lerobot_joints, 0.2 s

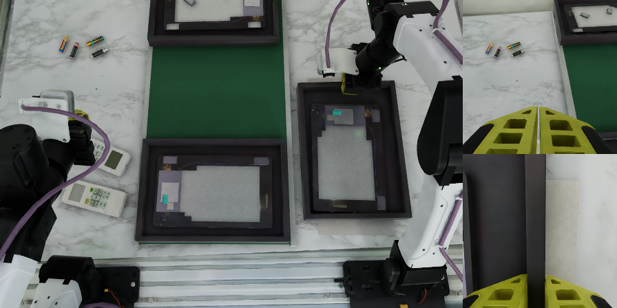R joints 4 122 94 -60 -15 -87, 413 -244 39, 3 25 -97, 100 -1 3, 11. L joints -3 42 34 -21 0 1, 285 278 204, 87 -8 -48, -10 -100 -1, 0. Camera -1 -2 856, 30 2 -95, -2 -100 -3
{"right_j1.pos": 3.8, "right_j2.pos": 122.0, "right_j3.pos": 94.3, "right_j4.pos": -59.9, "right_j5.pos": -14.6, "right_j6.pos": -87.4, "right_grip.pos": 12, "left_j1.pos": -3.3, "left_j2.pos": 41.9, "left_j3.pos": 34.3, "left_j4.pos": -21.1, "left_j5.pos": 0.1, "left_j6.pos": 1.1, "left_grip.pos": 0}

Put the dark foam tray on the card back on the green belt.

{"right_j1.pos": 4.0, "right_j2.pos": 120.1, "right_j3.pos": 99.1, "right_j4.pos": -66.6, "right_j5.pos": -15.1, "right_j6.pos": -87.6, "right_grip.pos": 0, "left_j1.pos": -3.3, "left_j2.pos": 41.9, "left_j3.pos": 34.3, "left_j4.pos": -21.1, "left_j5.pos": 0.1, "left_j6.pos": 1.1, "left_grip.pos": 0}
